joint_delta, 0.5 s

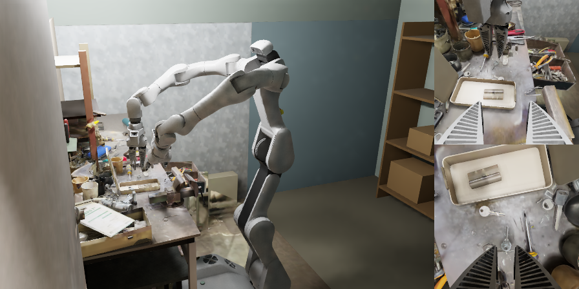R joints 13 -31 -100 -71 24 -52 61, 458 -180 57, 1 4 -100, 96 -27 0, 28. L joints -34 42 139 -79 -70 -9 -48, 416 60 148, 0 -70 -72, -100 -1 1, 75. Base. Camera 737 1709 863, -33 -88 -34, -94 35 0

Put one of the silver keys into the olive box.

R500500500500500500500502 L445581537457533485465501 B500500500
